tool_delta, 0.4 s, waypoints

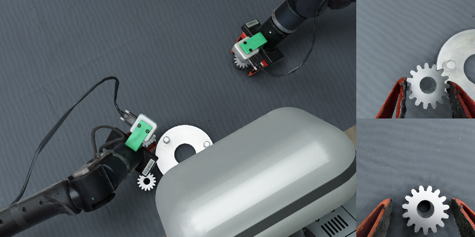R 159 1011 300, -47 82 -33, -57 1 82, 60. L -74 959 103, 31 83 46, 82 0 -57, 42. Camera 1031, 0 99 16, 100 0 0

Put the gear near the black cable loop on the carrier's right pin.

R500500500500500500501 L513526506498502501486
